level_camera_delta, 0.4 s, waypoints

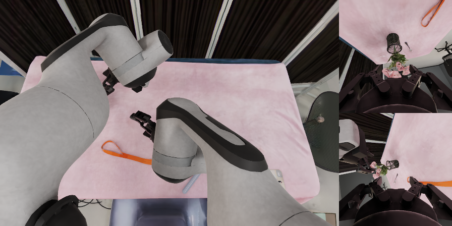R -98 617 204, -69 57 45, 41 82 -40, 84. L -248 603 364, -74 67 1, -13 -13 -98, 85. Camera 829, 1 93 38, 100 -1 0

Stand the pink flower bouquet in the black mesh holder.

done
